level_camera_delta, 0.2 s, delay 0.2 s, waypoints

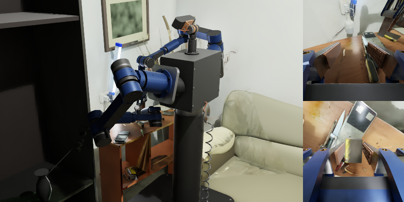R -63 784 1987, 0 100 -1, 38 0 93, 40. L -120 777 1852, -42 45 78, 88 0 48, 58. Camera 844, 0 34 94, 100 0 0

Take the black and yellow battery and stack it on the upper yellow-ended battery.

R457497458500540500460 L503499501500500500501
